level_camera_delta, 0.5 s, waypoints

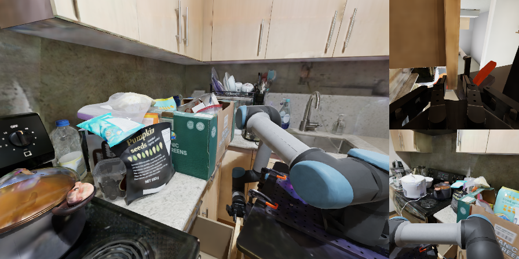R 217 615 554, -25 -20 -95, 97 0 -25, 30. Camera 885, 0 31 95, 100 -1 0

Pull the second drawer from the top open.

R504502499499498500499
